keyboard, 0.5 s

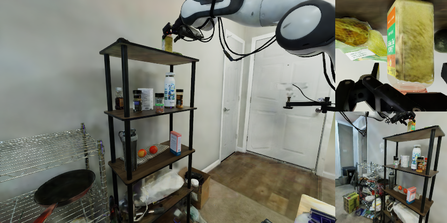R 3 -295 912, -55 39 74, -80 0 -60, 88. Camera 149, 0 17 98, 100 -1 0

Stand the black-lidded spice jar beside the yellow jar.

> d34 s46
